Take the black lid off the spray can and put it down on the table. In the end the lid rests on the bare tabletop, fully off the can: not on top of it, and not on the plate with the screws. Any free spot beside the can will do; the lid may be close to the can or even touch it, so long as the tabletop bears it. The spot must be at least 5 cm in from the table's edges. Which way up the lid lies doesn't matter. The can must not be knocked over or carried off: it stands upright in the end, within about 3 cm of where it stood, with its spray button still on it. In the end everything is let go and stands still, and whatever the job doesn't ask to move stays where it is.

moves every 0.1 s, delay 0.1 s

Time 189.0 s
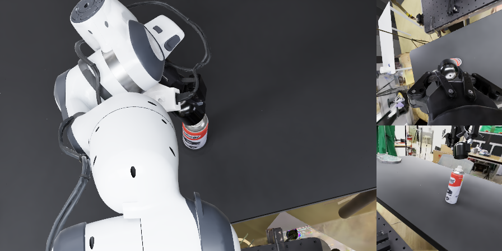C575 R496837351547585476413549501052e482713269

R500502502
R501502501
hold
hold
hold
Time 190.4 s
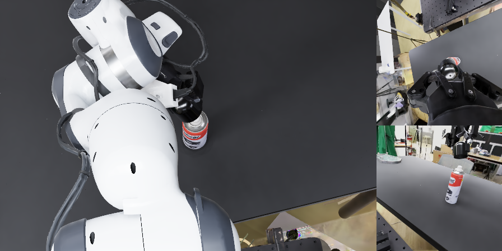C575 R494837353546586477412547501052e482713271

R453507537509499517490
R447515543511499521490
R449531542512499524490
R454544538512499525490
R465561531512500524490
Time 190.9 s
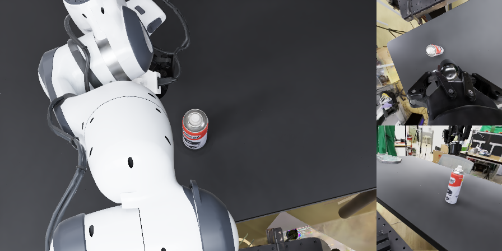C575 R476839366524596488403525505052e482715274

R474573523511500523490
R483580514508500516490
R489581508506500510490
R492572504504500506490
R495564503503499503490
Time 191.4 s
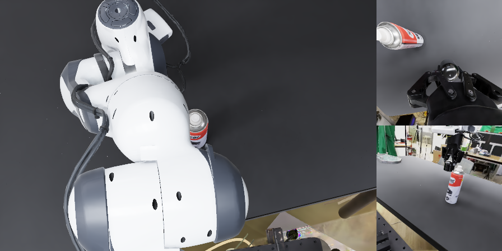C575 R467865373501600498400501508052e486722288

R499550503
R501540505
R502528506502499498490
R502521506502500497490
R502515506502500497490
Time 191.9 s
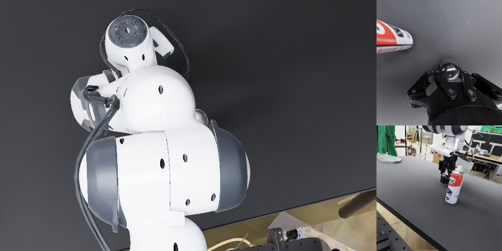C575 R465882372497600498400497507052e487731298

R502512505503500497490
R502509505503500497490
R503507504503500497490
R503505503503500498490
R503504503503500498490
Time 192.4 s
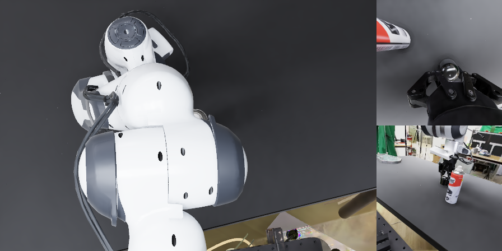C575 R465884373498600498400498507052e486733300

R503504503502500498490
R503504502502500498490
R502504501
R501503501
hold
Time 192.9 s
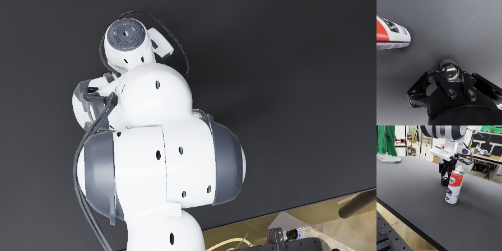C575 R466885374499600500400499507052e486733301

hold
hold
hold
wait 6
R500498499500500500537
R500498499500500500537
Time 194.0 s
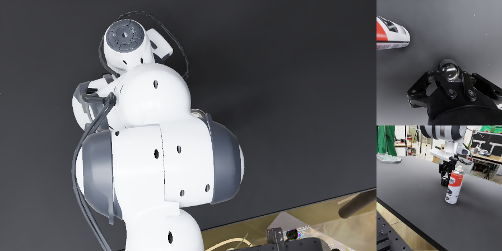C575 R466886374500600500400500507052e485734301

R500498499500500500537
R500497499500500500529
R500492499500500500520
R500487499500500500511
R500469498
